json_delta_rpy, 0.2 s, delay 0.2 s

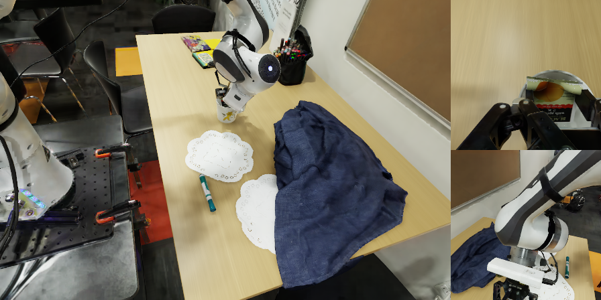R 591 256 114, -1 70 -71, 100 0 -1, 51. Camera 274 -465 654, 29 62 -73, 94 -34 8

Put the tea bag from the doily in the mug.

{"arm": {"position": {"x": 0.1, "y": 0.3, "z": 0.9}, "grip": 0.75}}
